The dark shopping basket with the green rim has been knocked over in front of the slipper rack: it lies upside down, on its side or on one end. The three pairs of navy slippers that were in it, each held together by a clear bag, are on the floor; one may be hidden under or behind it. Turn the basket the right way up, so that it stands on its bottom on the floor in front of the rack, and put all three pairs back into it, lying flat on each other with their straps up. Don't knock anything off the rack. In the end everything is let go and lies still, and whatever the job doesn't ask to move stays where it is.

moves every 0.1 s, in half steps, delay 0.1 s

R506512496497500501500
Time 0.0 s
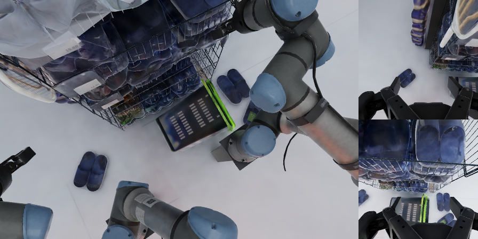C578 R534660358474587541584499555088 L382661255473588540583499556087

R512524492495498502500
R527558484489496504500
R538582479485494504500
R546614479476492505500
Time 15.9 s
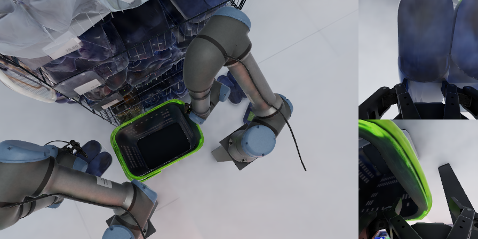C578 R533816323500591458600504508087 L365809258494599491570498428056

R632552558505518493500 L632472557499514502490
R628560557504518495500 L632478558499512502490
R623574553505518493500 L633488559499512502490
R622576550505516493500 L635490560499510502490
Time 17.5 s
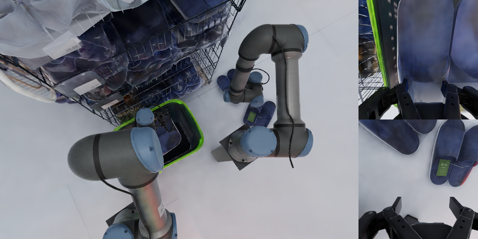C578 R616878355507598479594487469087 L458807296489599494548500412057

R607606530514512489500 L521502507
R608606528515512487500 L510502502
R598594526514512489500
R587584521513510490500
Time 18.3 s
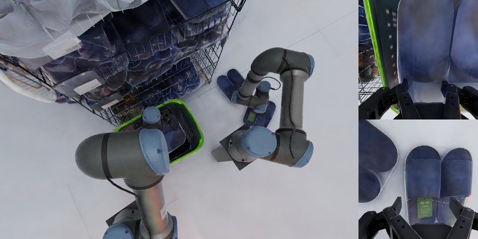C578 R645906362516598492588482457087 L461807297489599494548500412057

hold
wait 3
R505516502500502500500 L500520500499502502490
R510534502502506501500 L502540501
R513564495 L502574501
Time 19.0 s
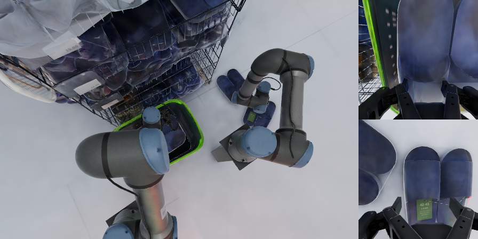C578 R646910363516598492588482455087 L461812297489599494548500412057

R513578490 L502590501
R510568491 L500618500
R508548492 L500632500
R503522493497500501460 L500654500
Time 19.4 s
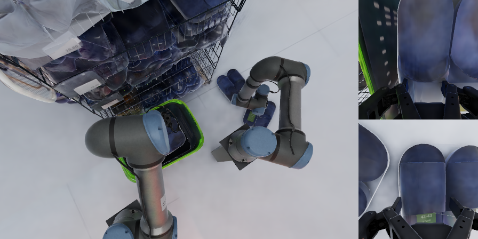C578 R648920362516598492587482455087 L461830297488599494547500412057

R500510496497500501460 L500662500
R499502497500500500460 L500672500
R501500503500500500460 L501672498
R502500501500500500460 L501670498
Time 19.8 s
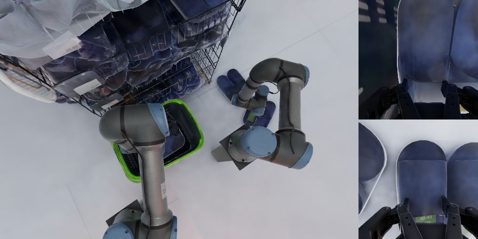C578 R648921361516598492587482455058 L461860297489599494547500412057

R501500498500500500460 L501664498
R500500500500500500460 L501650498
L499638497
L499620497
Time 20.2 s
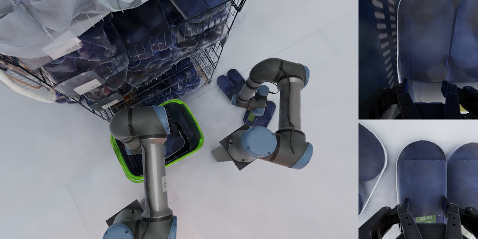C578 R648921361516598491587482455058 L461888297489599494547500412057

L499612497
L501594498
L501582498
L501560498
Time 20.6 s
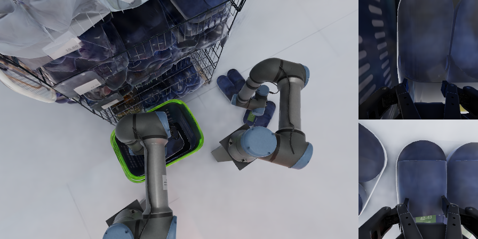C578 R648921361516598491587482455058 L461906297489599494547500412057

L499548497
L500532496
L499524497
L501512498500502500515
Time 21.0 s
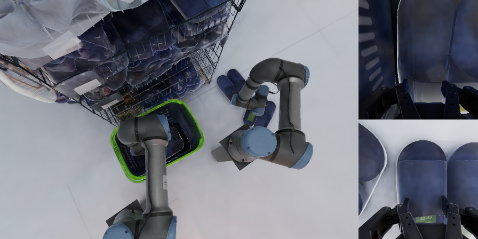C578 R648921361516598491587482455058 L461913297489599494547500412057

L501506498500502500515
L501502498500500500515
L501502498500500500510
hold
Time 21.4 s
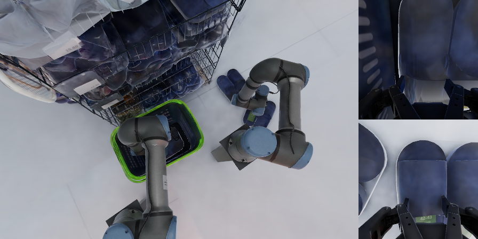C578 R648921361516598491587482455058 L461914297489599494547500412071

hold
hold
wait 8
R498486495500502500490 L500486500
R497472492500506500490 L500472500
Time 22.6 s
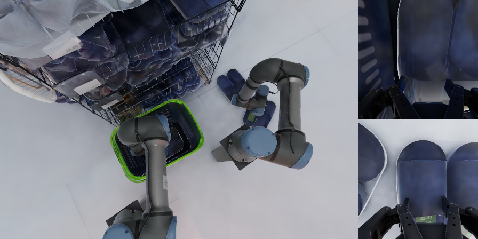C578 R647920361516598491587482454058 L461913297489599494547500412071

R489434486500512500490 L499432502
R482408486501516498490 L498402504
R458378486501518498490 L498366504
R441370489501518498490 L500354504
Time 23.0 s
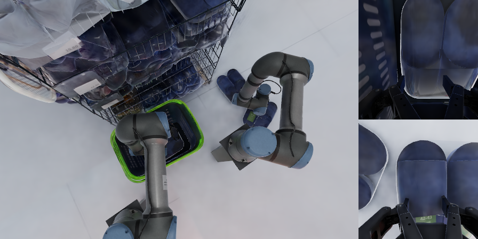C578 R644906358516598489583481447058 L461898296489599494547500412071

R422366494500516500490 L500344504
R414372497500514500490 L499344506
R407376498502512501490 L498344504
R404378499502512501490 L498344504
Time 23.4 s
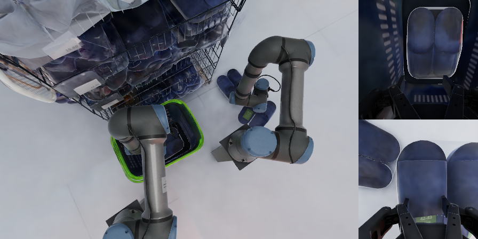C578 R627880356514598488577481439058 L461866297488599494547500412071

R402380498500512500490 L499344502
R400382499500512500490 L499344502
R397384496500510500490 L471366476502486496500
R397384496500510500490 L444386449503472493500
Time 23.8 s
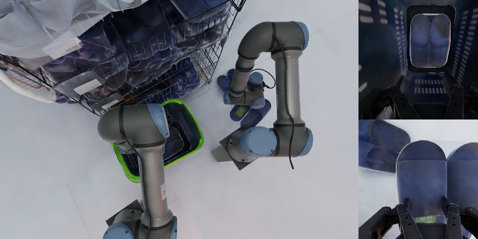C578 R608858356513598486572481433058 L458840294490599494550500414071

R396384493500510500490 L408414426504462491500
R397386491500510500490 L396426423506462492500
R395388486501510503490 L384438422505464493500
R394388483501510503490 L382440421504464495500
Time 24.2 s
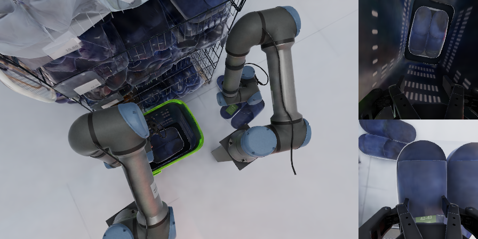C578 R589837354512598486568481429058 L439827280496600495569499428071

R394388477501508503490 L379444422503464497500
R392390476500508500490 L379446422503464497500
R389396468500508500490 L378454420503464497500
R386400465501508503490 L378458420505464498500
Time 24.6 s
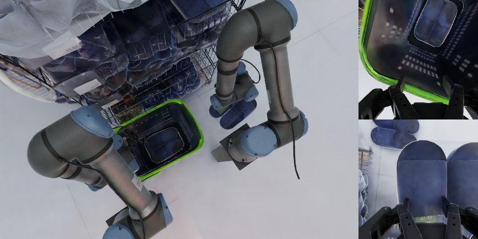C578 R572820349511598485564481426058 L420819267499600496582499443071

R382412456501508503490 L390466423505466498500
R376420454501508503490 L400470429504468500500
R368444448500506500490 L430480451503478499500
R363460444500506500490 L451486467502486501500
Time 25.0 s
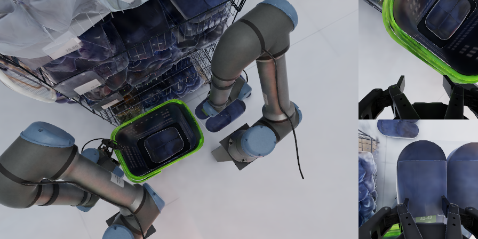C578 R546804340509598485560482422058 L401813254500600499592499461071

R360480440499506497490 L482494487
R358486439501506498490 L492496492
R359494438501506498490
R360498436500506500490
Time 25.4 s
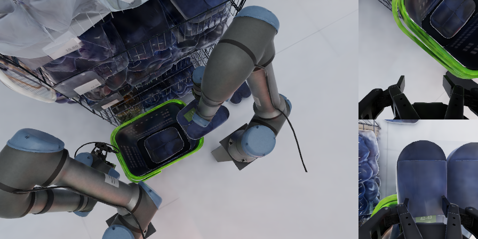C578 R524802330510598485558482420058 L399813253500600499593500463071

R361502434500508500490
R361506429501508498490
R364510427501508498490
R364512427501508498490
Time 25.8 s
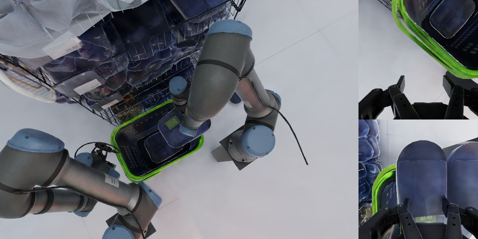C578 R498803317510598485553482417058 L399813253500600499593500463071

R367516426500508500490
R367518426500508500490
R382518430500508500490
R392516437500508500490
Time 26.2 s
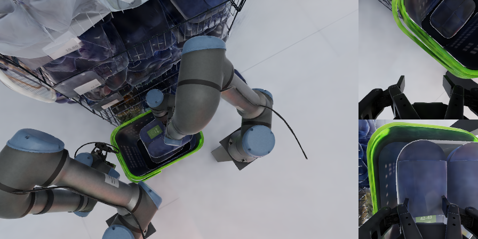C578 R474806304509598484549482415058 L399813253500600499593500463071

R426512454
R450508469
R482504487
R492502494
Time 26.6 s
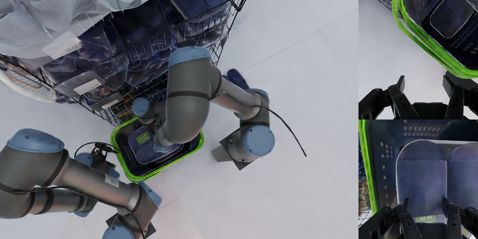C578 R463807298509598484547482414058 L399813253500600499593500463071

hold
hold
R504520502
R505540502
R505574502
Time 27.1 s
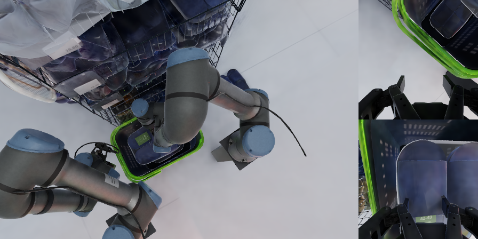C578 R464811298509598484547482414058 L399813253500600499593500463071

R502592501
R500624500
R500640500
R499660502
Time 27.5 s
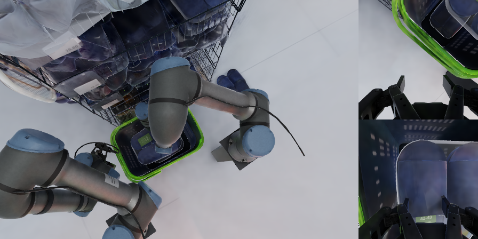C578 R464831298509598484547482414058 L399813253500600499593500463071

R500666500
R502670501
R502666501
R502654501
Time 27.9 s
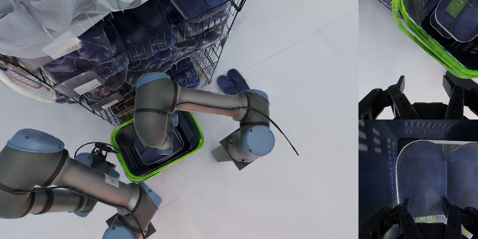C578 R464865298509598484547482414058 L399813253500600499593500463071

R500642500
R500622500
R500610500
R503592499
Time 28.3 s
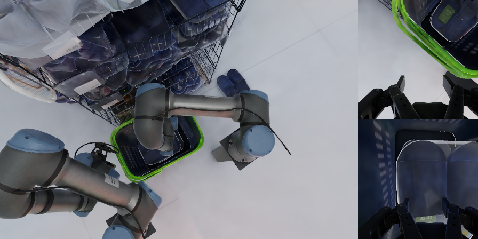C578 R464886298509598484547482414058 L399813253500600499593500463071

R503580499
R500560500
R500546500
R500530500
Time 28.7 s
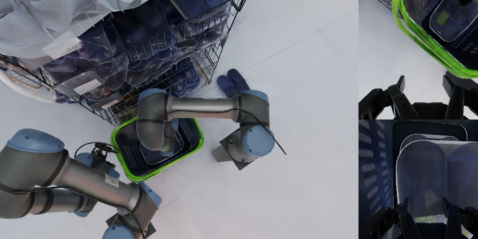C578 R464898298509598484547482414058 L399813253500600499593500463071

R500522500
R500512500500502500514
R502506501500502500514
R500500500500502500514
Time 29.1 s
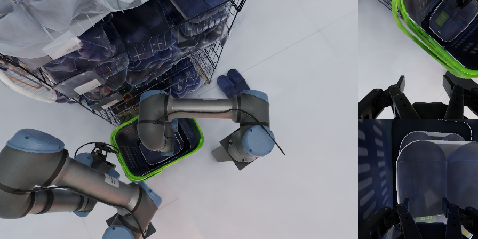C578 R464901298509598484546482413061 L399813253500600499593500463071

R500500500500500500511
hold
hold
hold
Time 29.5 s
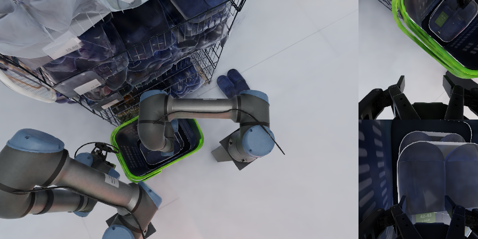C578 R464901298509598484546482413072 L399813253500600499593500463071

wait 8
R500486500
R500472500
R500432500
R496402500
R496368500
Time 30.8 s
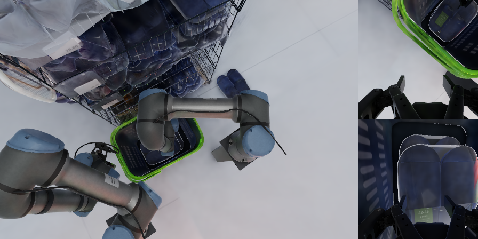C578 R464888298509598484546482413072 L399813253500600499593500463071

R496354500
R497344501
R497344501
R497346501
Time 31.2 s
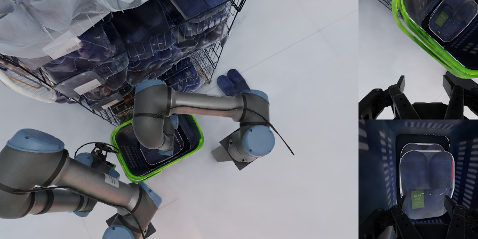C578 R464863298509598484546482413072 L399813253500600499593500463071

R497346501
R524354506499510502500
R551364514497518503500
R587384532497526503500
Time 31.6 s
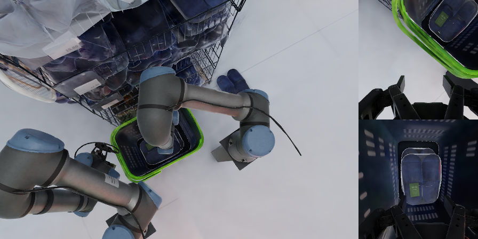C578 R469837299508598483542481411072 L399813253500600499593500463071

R595398547497526503500
R606416567498528504500
R603424579498528504500
R604440590500530504500
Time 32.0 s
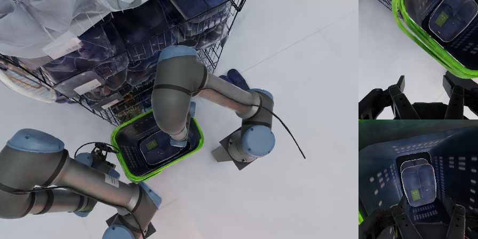C578 R487820310502598481526481406072 L399813253500600499593500463071

R605448595500530504500
R609470599500530504500
R611484600498530504500
R613514596497532503516
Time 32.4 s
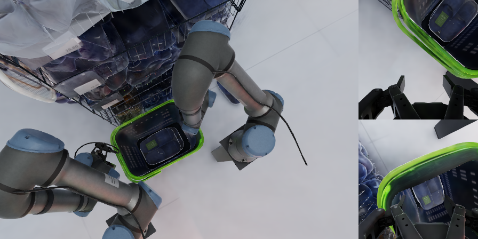C578 R507813327496598481508481402072 L399813253500600499593500463071

R614532594497532501516
R611554591496532500515
R610560588496530500500
R609568585497530503500
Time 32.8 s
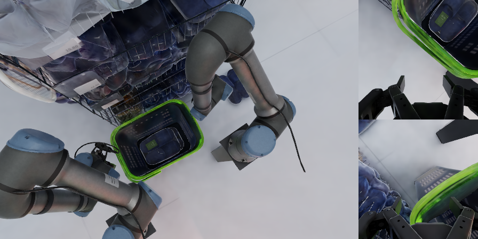C578 R530823346491597479486478403087 L399813253500600499593500463071

R610570582497530501500
R607574580498530504500
R607574580498528504500
R605578579498528504500
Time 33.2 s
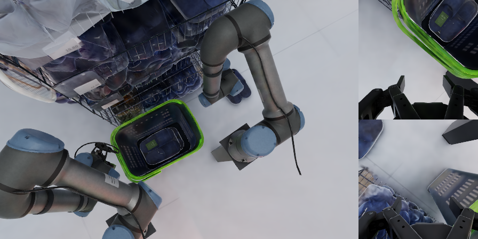C578 R547834359486597480471477407087 L399813253500600499593500463071

R604578581499528502500
R603582579499528502500
R601584578501528503500
R598590576501528503500
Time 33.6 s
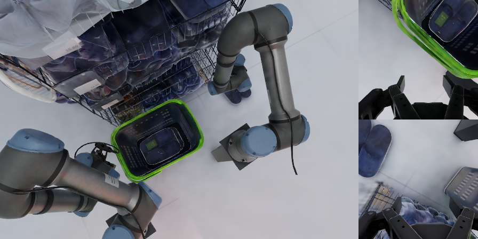C578 R566849374481597483455476414087 L399813253500600499593500463071

R593594576501526503500
R592596574502526501500
R592598574504526502500
R593600572504526502500
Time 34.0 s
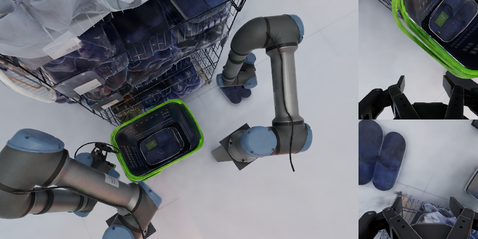C578 R583867388478597488442477422087 L399813253500600499593500463071

R592602574504526502500
R593600572504526502500
R591600571506526501500
R592600569506524501500
